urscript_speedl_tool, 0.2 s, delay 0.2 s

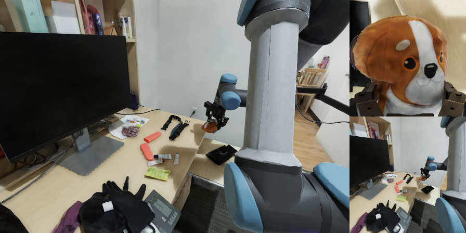R 251 457 806, -5 98 19, -63 -18 76, 60. Camera 533, 3 46 89, 100 -6 0

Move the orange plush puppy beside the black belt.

speedl(in_tool([-0.056, 0.092, 0.123, -0.08, 0.07, -0.42]), a=5)
rq_move(196)
